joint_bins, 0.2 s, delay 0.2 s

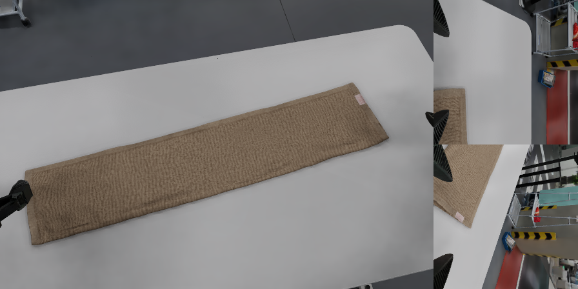R joints -29 -25 -29 -49 12 0 77, 576 -428 112, 70 61 -37, 64 -76 -4, 95. L joints -14 15 17 -97 -5 59 -23, 569 441 60, 74 6 -66, 6 -100 -3, 95. Camera 229 72 744, 45 -9 -89, -19 -98 0

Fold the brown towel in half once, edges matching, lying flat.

140 131 137 98 140 131 128 135 139 143 110 113 122 133 118 132
